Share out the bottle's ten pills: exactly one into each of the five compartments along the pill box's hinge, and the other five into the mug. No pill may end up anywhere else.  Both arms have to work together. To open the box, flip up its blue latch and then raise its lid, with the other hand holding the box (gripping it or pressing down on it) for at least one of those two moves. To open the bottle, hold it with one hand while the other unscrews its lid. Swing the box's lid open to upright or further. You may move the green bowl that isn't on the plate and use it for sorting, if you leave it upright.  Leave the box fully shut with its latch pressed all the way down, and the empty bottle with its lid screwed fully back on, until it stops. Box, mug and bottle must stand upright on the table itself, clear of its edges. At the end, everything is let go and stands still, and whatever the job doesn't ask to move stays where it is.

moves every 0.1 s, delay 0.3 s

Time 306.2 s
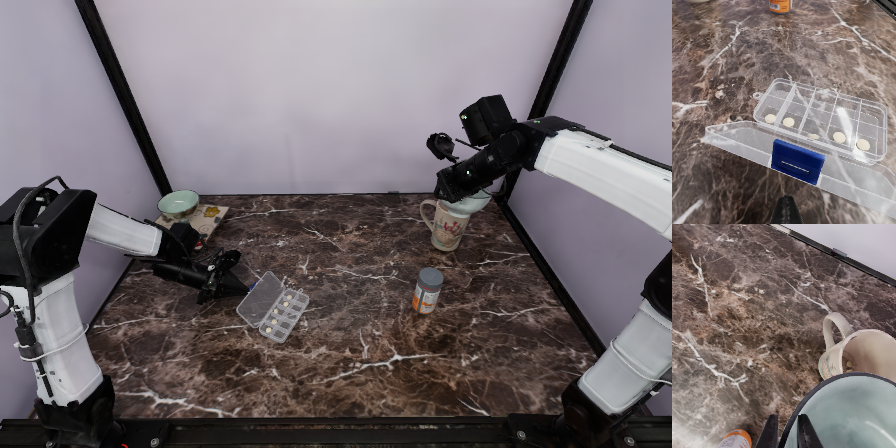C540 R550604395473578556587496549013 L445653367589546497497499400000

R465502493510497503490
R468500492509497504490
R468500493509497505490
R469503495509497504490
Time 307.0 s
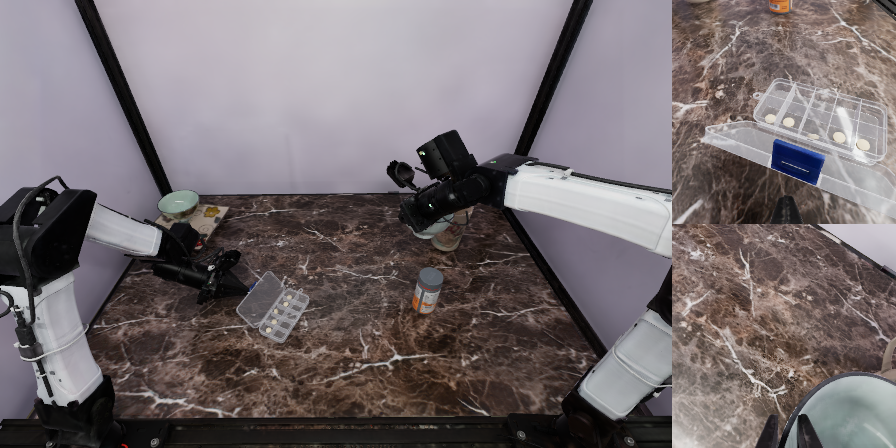C540 R530613386465575557579491560013 L445653367589546497497499400000

R462517493507496503490
R469513495506497503490
R470515495507496503490
R471517497508495504490
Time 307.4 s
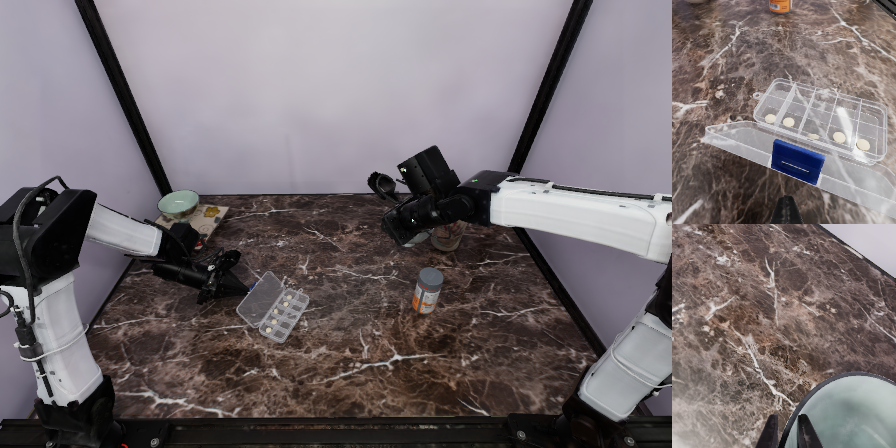C540 R520617382461572558575489565013 L445653367589546497497499400000

R467522495509493504490
R472517496508494503490
R476521498509492503490
R479521501511491504490
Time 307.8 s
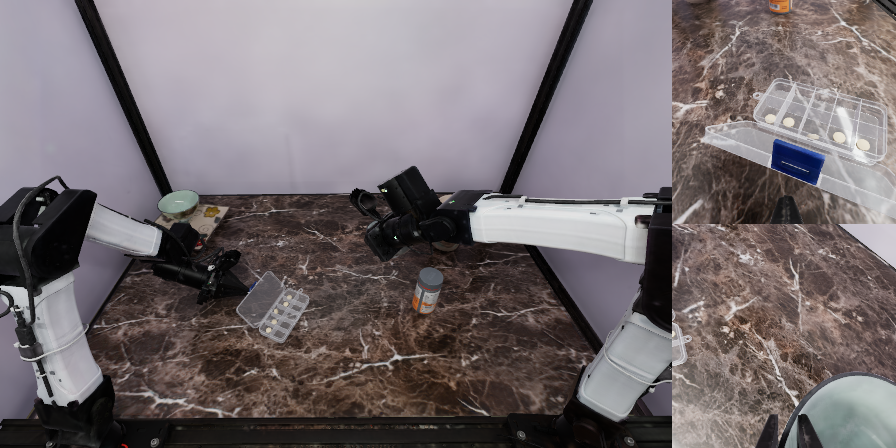C540 R512623378457570557571487569013 L445653367589546497497499400000

R479527501512489504490
R479533499510488504490
R480529498509489505490
R482516499509491506490
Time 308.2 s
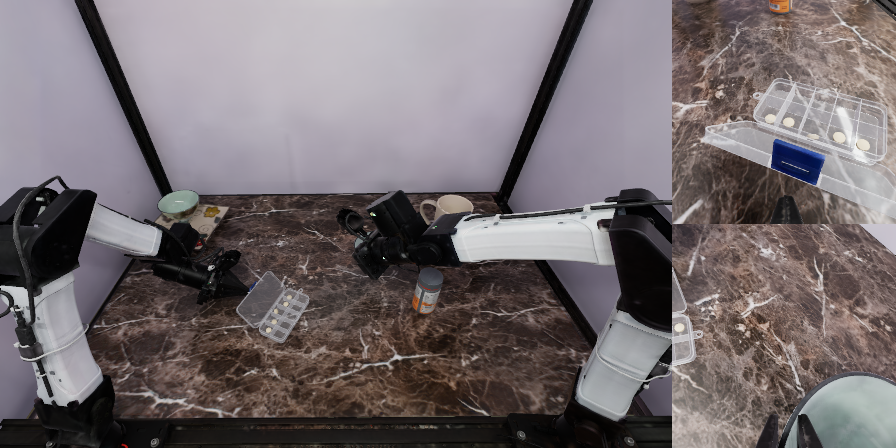C540 R506633376454568556565483574013 L445653367589546497497499400000

R484508501508493507490
R485504502507495507490
R488505501506496507490
R491505500504497505490
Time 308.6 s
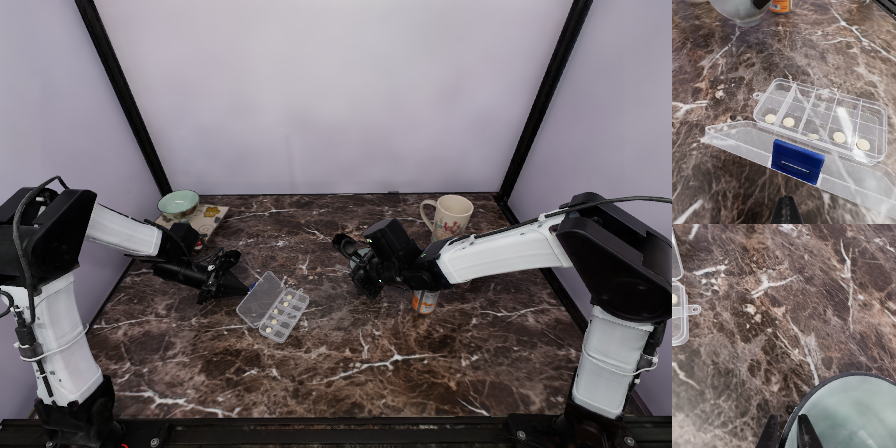C540 R504646375451568555559479578013 L445653367589546497497499400000

R492505498503497505490
R492502499503498505490
R492502499503498505490
R494503498503498504490
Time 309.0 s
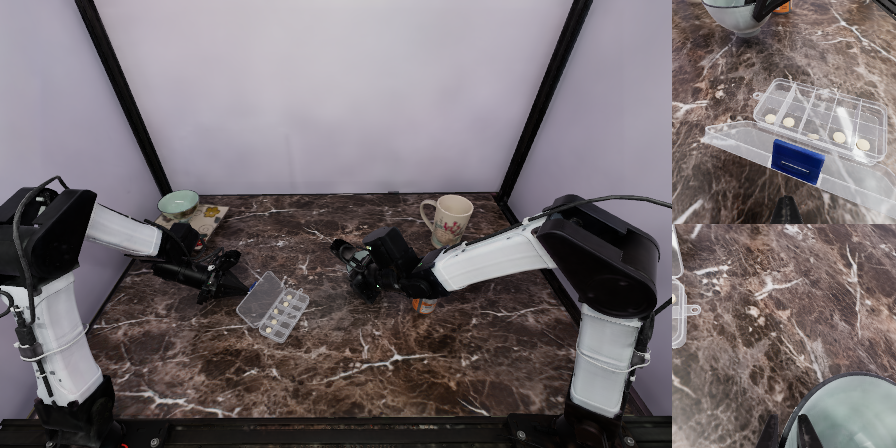C540 R503649376448565556558478579013 L445653367589546497497499400000

R494504498502498504490
R494505498502498504490
R494503498502498504490
R495503497502498503490
